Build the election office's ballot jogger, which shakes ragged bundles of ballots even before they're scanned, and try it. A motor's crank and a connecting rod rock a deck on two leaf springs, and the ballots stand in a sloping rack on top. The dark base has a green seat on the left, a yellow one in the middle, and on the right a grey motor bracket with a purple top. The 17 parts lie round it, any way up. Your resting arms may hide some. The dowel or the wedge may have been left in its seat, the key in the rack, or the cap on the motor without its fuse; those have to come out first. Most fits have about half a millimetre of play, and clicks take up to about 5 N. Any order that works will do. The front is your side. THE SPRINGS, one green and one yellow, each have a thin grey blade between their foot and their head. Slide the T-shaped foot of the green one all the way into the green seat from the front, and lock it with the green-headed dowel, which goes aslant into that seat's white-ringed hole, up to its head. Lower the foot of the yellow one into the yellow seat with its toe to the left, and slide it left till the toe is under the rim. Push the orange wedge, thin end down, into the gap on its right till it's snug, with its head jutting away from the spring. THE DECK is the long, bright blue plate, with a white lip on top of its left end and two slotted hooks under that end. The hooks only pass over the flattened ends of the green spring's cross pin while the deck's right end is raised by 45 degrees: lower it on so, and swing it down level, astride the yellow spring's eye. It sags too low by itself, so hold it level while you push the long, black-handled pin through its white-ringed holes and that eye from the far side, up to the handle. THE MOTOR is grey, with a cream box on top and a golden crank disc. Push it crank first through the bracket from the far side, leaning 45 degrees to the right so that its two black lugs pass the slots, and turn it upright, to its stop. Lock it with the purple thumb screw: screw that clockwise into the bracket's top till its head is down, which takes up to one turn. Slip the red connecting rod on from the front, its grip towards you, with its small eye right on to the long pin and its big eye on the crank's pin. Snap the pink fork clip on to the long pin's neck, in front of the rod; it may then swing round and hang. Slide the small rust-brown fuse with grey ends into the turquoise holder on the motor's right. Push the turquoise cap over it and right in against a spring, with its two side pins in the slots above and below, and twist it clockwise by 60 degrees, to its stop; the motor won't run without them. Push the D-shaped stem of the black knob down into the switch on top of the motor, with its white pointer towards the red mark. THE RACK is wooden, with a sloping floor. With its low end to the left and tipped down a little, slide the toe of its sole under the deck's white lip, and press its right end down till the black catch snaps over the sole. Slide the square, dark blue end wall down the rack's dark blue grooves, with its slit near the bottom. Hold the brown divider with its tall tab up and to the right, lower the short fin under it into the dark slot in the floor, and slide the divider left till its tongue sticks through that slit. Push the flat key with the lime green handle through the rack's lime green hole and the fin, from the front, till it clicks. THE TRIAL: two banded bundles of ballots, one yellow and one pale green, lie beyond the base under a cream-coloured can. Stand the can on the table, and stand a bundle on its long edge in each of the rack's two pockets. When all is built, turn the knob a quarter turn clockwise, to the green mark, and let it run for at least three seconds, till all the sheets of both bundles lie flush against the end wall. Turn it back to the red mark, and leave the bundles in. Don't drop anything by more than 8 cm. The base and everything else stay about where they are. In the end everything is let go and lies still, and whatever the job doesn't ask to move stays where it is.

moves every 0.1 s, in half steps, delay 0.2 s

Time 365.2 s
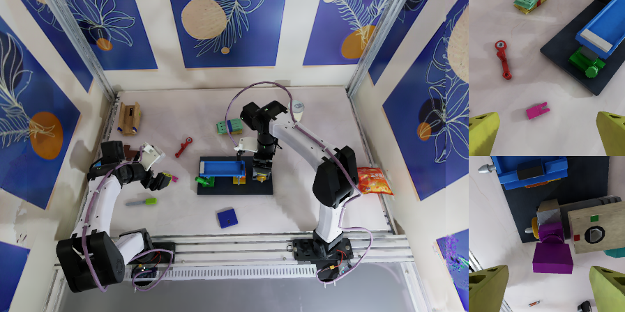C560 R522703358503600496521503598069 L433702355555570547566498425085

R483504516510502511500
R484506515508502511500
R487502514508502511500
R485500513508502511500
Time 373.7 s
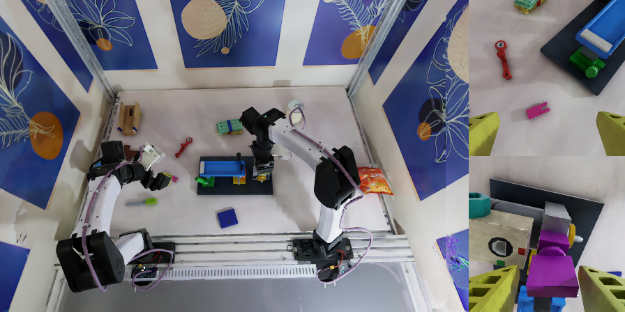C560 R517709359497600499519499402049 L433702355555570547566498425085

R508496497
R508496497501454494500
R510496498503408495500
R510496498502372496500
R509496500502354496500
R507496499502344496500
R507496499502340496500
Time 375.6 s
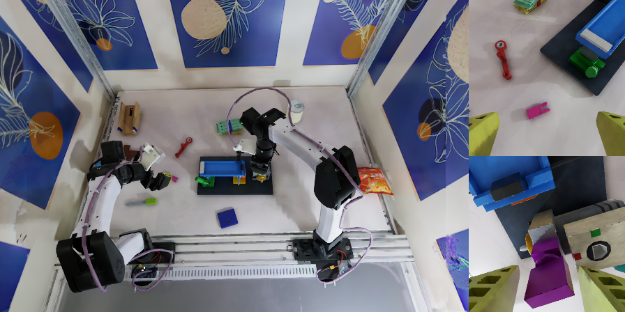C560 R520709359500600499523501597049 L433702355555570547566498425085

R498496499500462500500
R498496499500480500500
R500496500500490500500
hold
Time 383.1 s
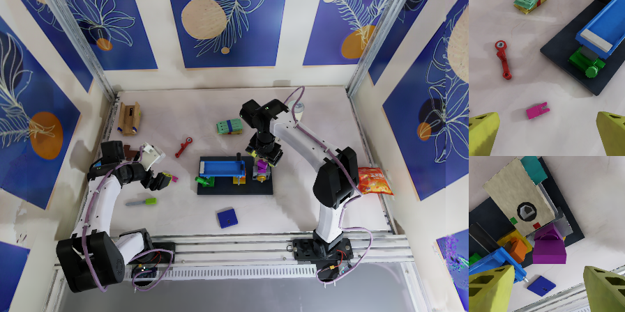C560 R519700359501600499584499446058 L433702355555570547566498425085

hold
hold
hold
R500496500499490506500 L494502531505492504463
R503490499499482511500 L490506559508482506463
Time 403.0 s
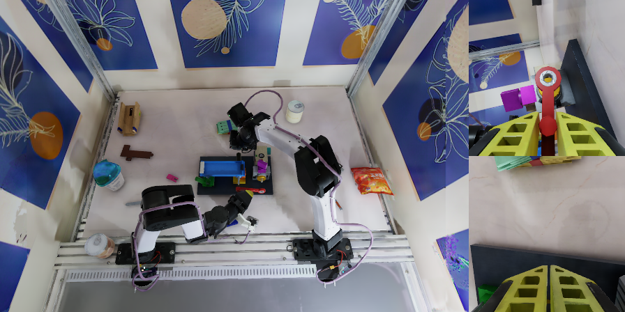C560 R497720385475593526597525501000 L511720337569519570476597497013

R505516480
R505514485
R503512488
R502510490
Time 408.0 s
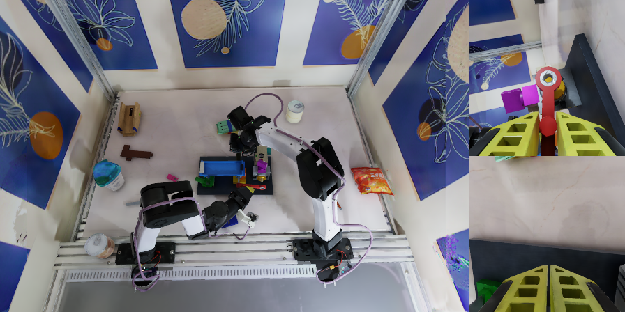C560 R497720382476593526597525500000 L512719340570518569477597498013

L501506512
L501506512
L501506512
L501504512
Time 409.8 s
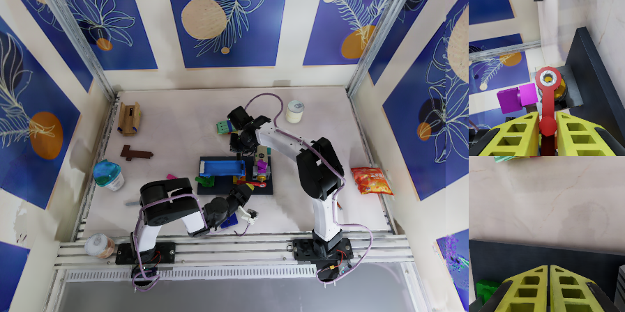C560 R497720382476593526597525500000 L512719343570518569477597498013

L500502500498498499490
L499500502
L498500504499498497490
L497500505
L497500505
L497500507
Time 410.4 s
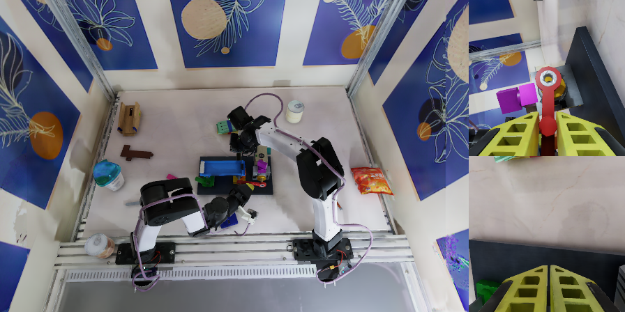C560 R497720382476593526597525500000 L512719343570518569476597498013

L497502507
L497502505
L497502505
L497502505
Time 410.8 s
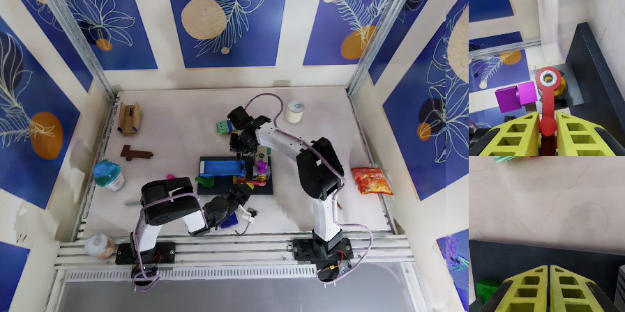C560 R497720382476593526597525500000 L512719344569518570477597498013

L497502505
L498502504
L498502504
L499502506
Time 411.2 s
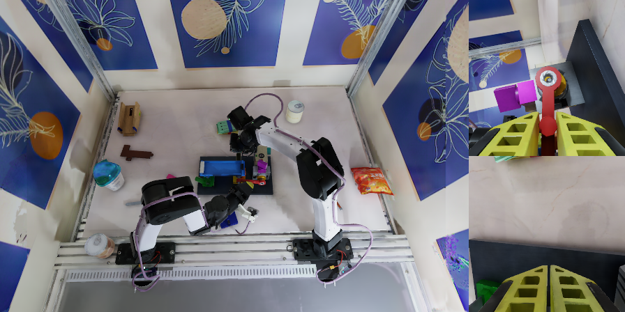C560 R497720382476593526597525500000 L512719345569517570477597498013

L499502511
L498502513
L499502515
L500502518
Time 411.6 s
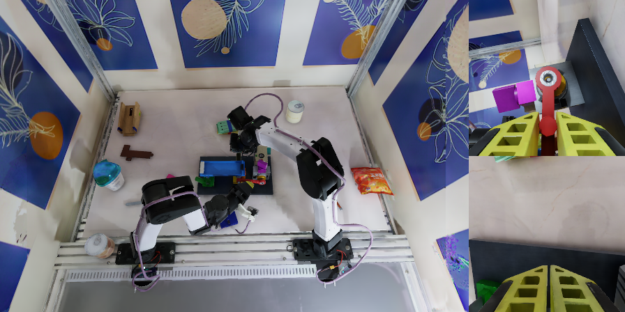C560 R497720382476593526597525500000 L512720346569518570477597498013

L499500515
L499500511
L499500506
L500500504
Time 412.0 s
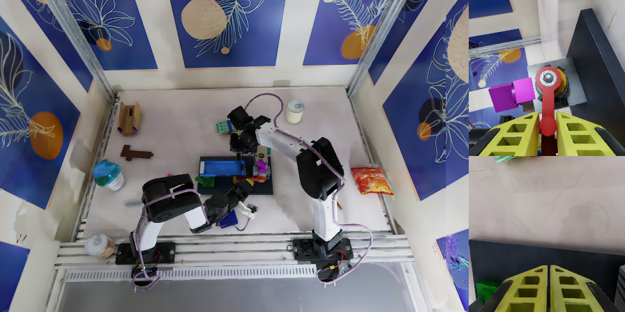C560 R497720382476593526597525500000 L512720348569517570477597499013

L499500506
L499500506
L499500506
L500500504
L500500504
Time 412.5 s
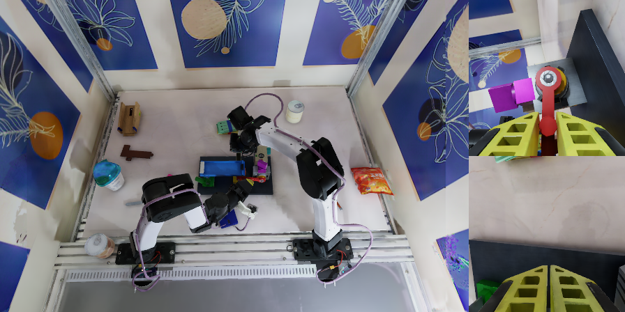C560 R497720382476593526597525500000 L512720348569517570477597499013

L498500504
L498500504
L500498504
L498500504
L498500504
L498498504
R499500497 L499498506
R498500495 L498498508
R500500491 L498498508
R499500488 L499500506
R499500488 L499500506
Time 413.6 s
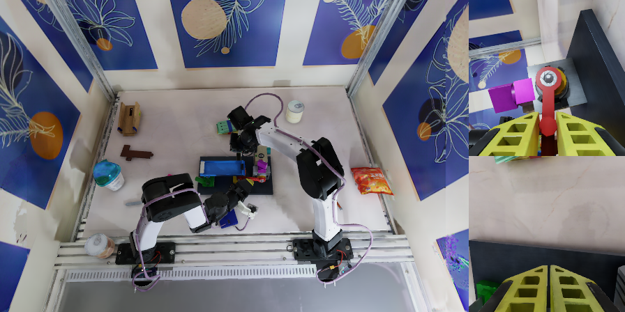C560 R497720383476593527597525500000 L512720348570517569477597499013

R499500488 L499500506
R499500488 L499498506
R499500488 L499498506
R499500488 L499498506
R501500489 L499498506
R501500489 L499500506
R501500489 L499500506
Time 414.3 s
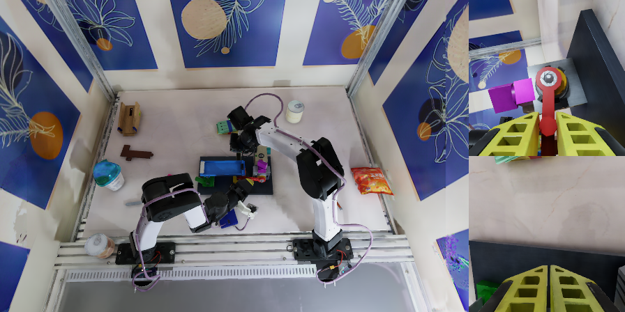C560 R497720383476593527597525500000 L512720348570517569477597499013

R501500489 L499498506
R501500489 L499498506
R501500489 L499500506
R501500489 L499500506
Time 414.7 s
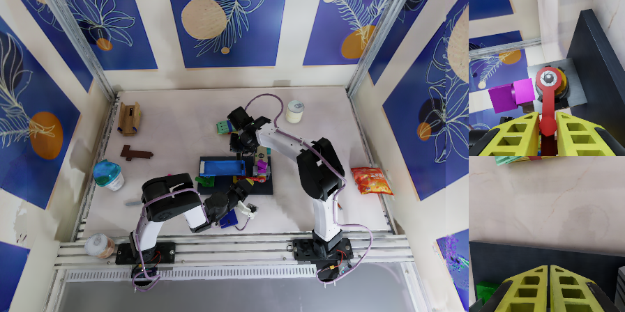C560 R497720383476593528597525500000 L512720348570517569477597499013

R501500489 L499498506
R501500489 L499500506
R500500487 L499500506
R501500485 L499500506
R501500483 L499498506
R499502484496498500500 L499500506
R500504487494498499500 L499498506
R500506487494498499500 L499498506
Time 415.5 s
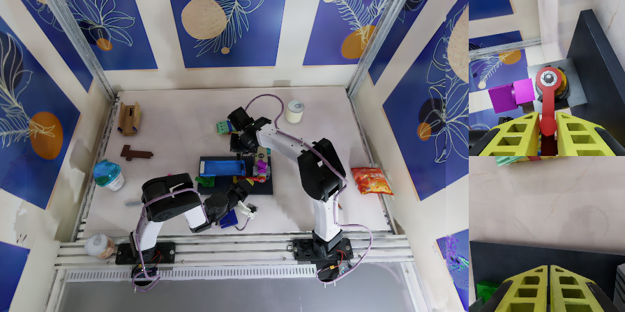C560 R497720382476593529597525500000 L512720348570517569477597499013

R498506486494496499500 L499500506
R500506487494498499500 L499500506
R500506487494498499500 L499498506
R500506487494498499500 L498498508
R500506487494498499500 L499500506
R500506487494498499500 L499498506
R499506488494498499500 L499500506
R499506488494498499500 L499500506
R499504488494498499500 L499500506
R499504488494498499500 L498498508
R499506488494498499500 L501498503498500499526
R500506487494498499500 L503498499500500500526
R502506492494498499500 L502498496500500500520
R507506494494498499500 L498502486
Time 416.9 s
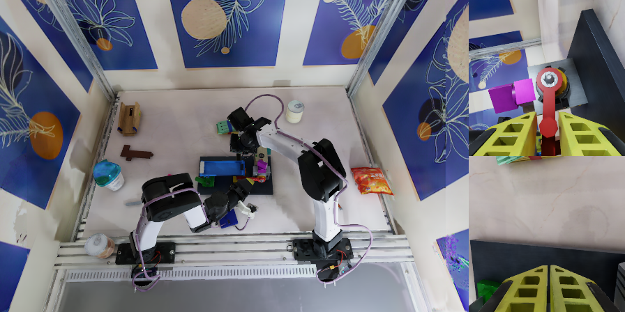C560 R497720382476593529597525500000 L512719349570517569478597499027

R507506503494498499500 L488500479500500500500
R508508511492498498500 L478498472
R509502518490498498500 L462496458
R510498525490498498500 L452492446
R510502529493500497500 L462482453
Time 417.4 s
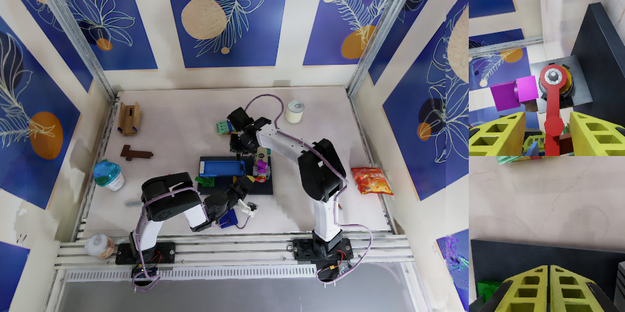C560 R497719382476593528597525500000 L511719349570517570478598499037

R511492534 L471474464501498494500
R511480536 L474476470501498494500
R511480538 L475486473
R508478544506502501500 L479488479
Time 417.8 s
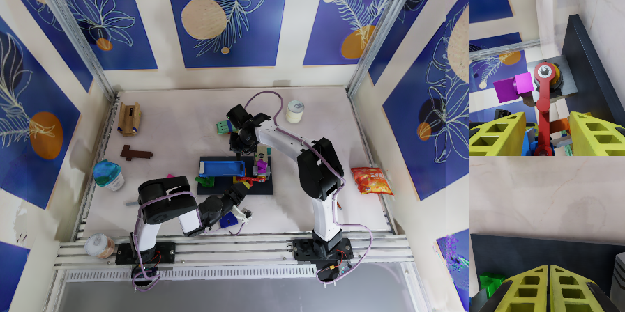C560 R497718380477595522597523499000 L507720343571518568476597499037

R507476550510502502500 L485486484
R506474554510502502500 L486486487
R504472557512502503500 L486486487
R501474567518502504500 L486486487
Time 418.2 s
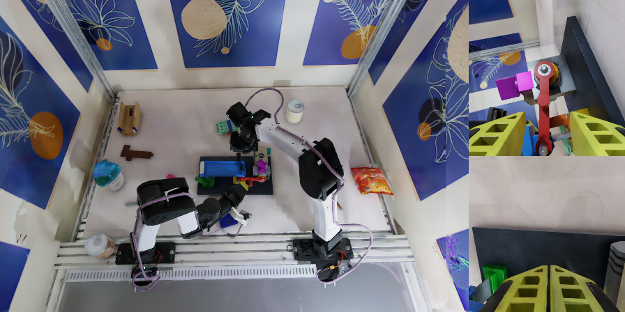C560 R498715378478596518597522499000 L506720342571519568476597499037

R498472579523504507500 L490488489
R495468586528504507500 L494492495
R492464591531504510500 L496498498
R491466593531506508500
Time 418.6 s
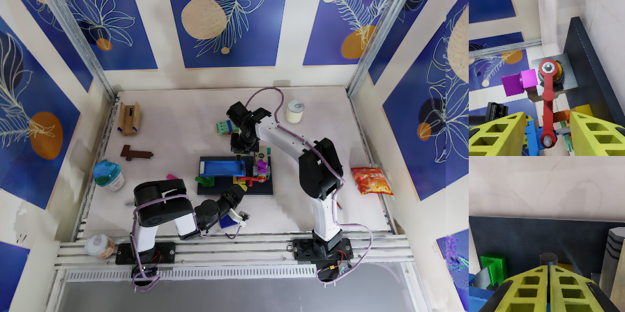C560 R499715375479597513598521498000 L505718340571517569477597499037

R493472590530506507500
R495472590530506507500
R495474589530506507500
R496476587530506507500
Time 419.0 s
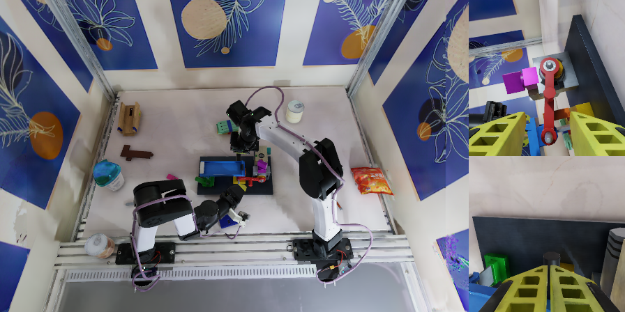C560 R498713376478597513598522499000 L505718341570517569478598498037

R496476587530506507500
R494478579528504507500
R495480571526504506500
R493484556522504506500
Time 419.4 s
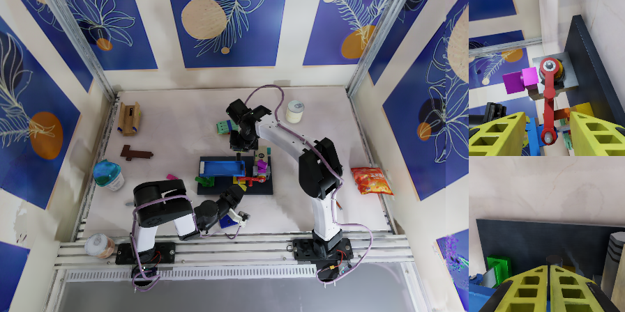C560 R498712378478596515597523499000 L505718340570517569478598498037

R489488537517502506500
R486490524511500505500
R489494515506500505500
R492496507
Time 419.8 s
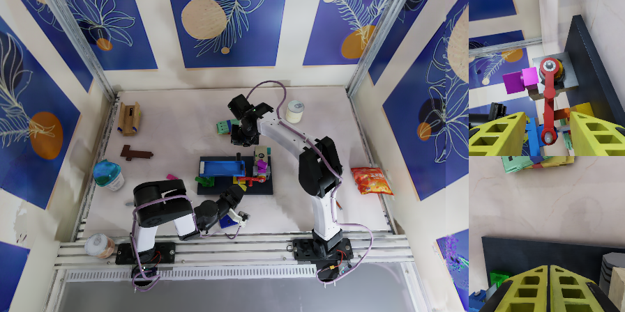C560 R498711384477595523597524499000 L505718340570517569478598498037

R495498502
hold
hold
hold
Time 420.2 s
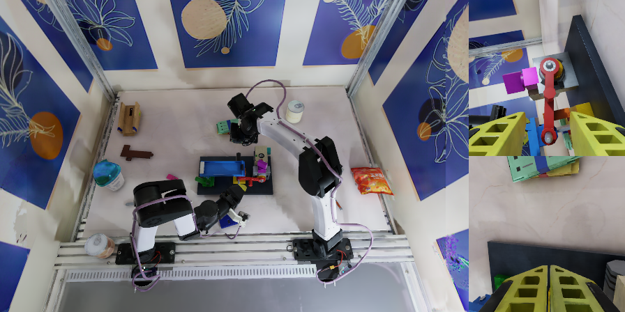C560 R497710386476594525597525500000 L505718340570517569478598498037

R508492488501488503500 L494516493487500505518
R516482481503478504500 L488532488474500508518
R536466466506468505500 L485536486470498508510
R556448451508462506500 L481542484467498509500
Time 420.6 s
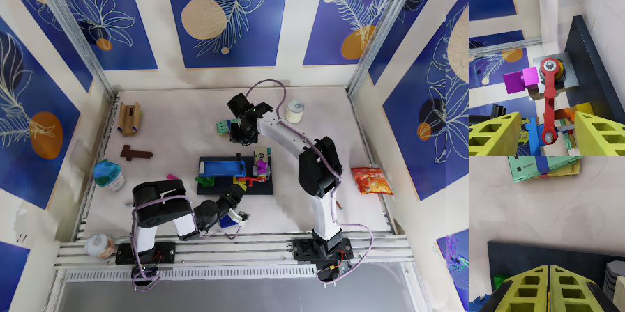C560 R497710386476594525597525502000 L504717340570518569479598497050

R557430450511462510500 L481544484471498510500
R555418449515460514500 L481542484471498510500
R556426443515460511500 L485538486473498509500
R560438434513460510500 L483538485473498509500
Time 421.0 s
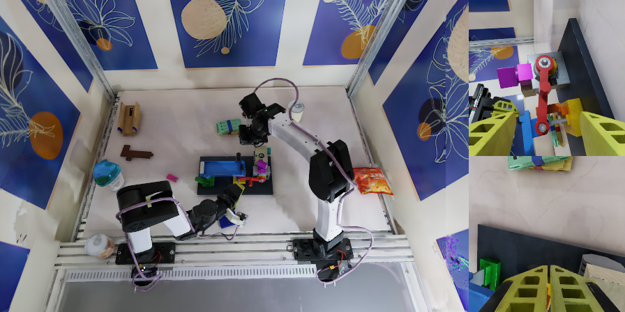C560 R506706383472593525595525517000 L502718339569525568479597485055

R541454446509468509500 L486536487478500509500
R538462447507470508500 L484534483474500508500
R537468446508470506500 L481530480472498507500
R545470442508470506500 L475526477469496505500
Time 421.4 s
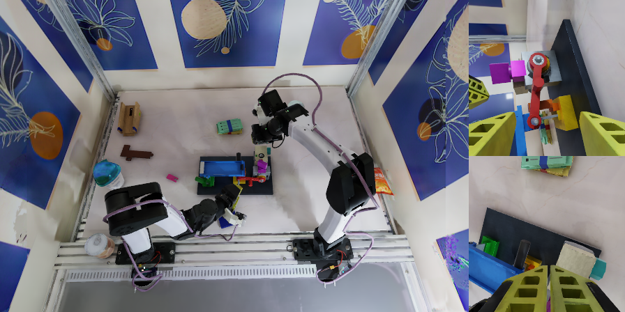C560 R514697379465589528591526532000 L500719338568531566480595476055

R550460442512470508500 L474526476466494506500
R547464443515468510500 L465528472457492506500
R544478439516468508500 L456528466448488506500
R542492440516468508500 L452526462442484506500
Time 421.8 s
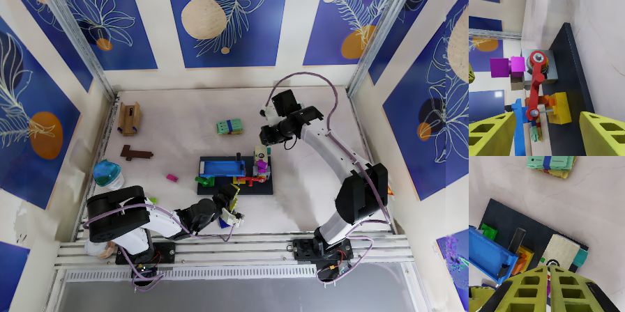C560 R521693376460586531586524544000 L498717335567536564484592465055

R538494447518468509500 L449528458439480507500
R535496455523470509500 L449528458438478508500
R533498458526470510500 L452518462438474508500
R530502456527470508500 L455508463442472506500
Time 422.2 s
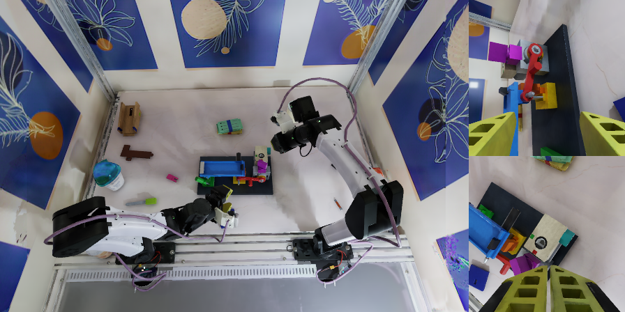C560 R531693370456584532581521555000 L492715331565547560492583444055

R531504459529470509500 L453504464442468506500
R537510455532468507500 L451508463446468507500
R544516450537466506500 L451506468450468507500
R537514451534468507500 L457506473458472509500
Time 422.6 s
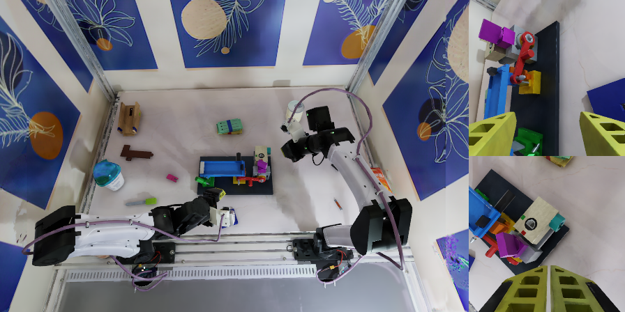C560 R539695366453581536575516564000 L487712326560558555504566425055

R537514451535470506500 L456500472461470508500
R537516451536472504500 L455494470461466508500
R522514458529478505500 L463492476468472507500
R513512464520486505500 L458488478470466508500
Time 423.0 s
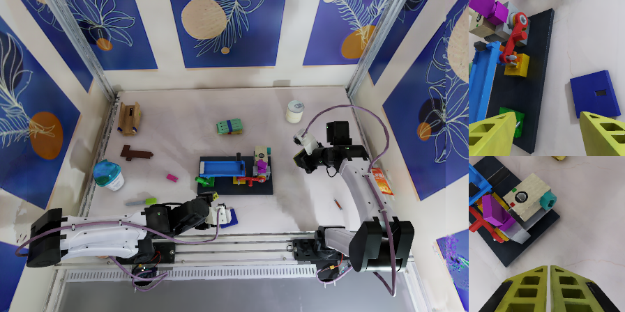C560 R549700360450576542570506571000 L482711322554568549514550415055

R507510472514494507500 L449488478467460509500
R500508476509496509500 L444482473467452509500
R494502480506496510500 L439476475467446509500
R485496484505492509500 L432478474470444512500
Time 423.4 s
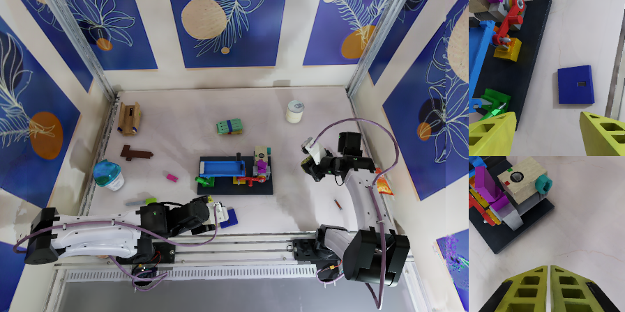C560 R555703357451573547568499573000 L478708317548575545527536411055

R484496483505492509500 L428480475472440513500
R484496483505494509500 L430482475474442517500
R484496483502494510500 L432486479480448519500
R485498486503496508500 L441490490487456518500
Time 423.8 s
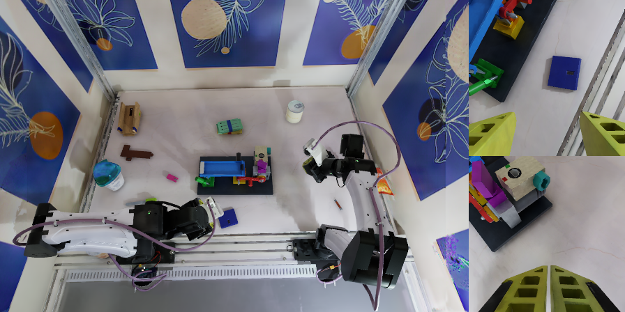C560 R556703356451573548568498573000 L473703311540582541547520414055

R489498490502498505500 L443494499488460521500
R494502493 L446494507485460522500
L453494515488466521500
L456498517487472518500
